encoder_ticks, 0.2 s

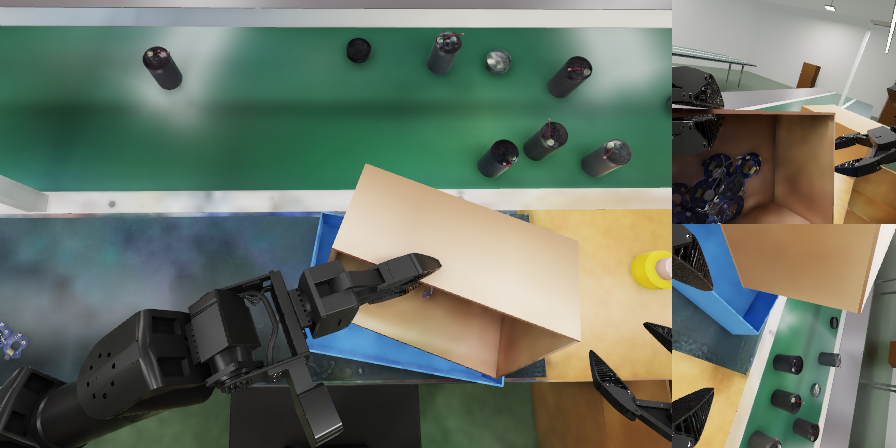R joints 31 -8 -60 -140 -1 42 79, 271 -443 233, 75 31 -59, 40 -91 3, 92. L joints -28 36 -45 -135 -27 7 -42, 362 -133 372, 28 -93 -25, -35 14 -93, 4. Camera 311 -6 865, 21 -2 -98, -1 -100 2
2405,1952,1367,454,2041,2529,2944,92,1732,2455,1532,518,1736,2130,1576,4

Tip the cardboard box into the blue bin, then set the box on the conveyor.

2405,1952,1367,454,2041,2529,2944,92,1732,2451,1532,518,1733,2133,1580,0
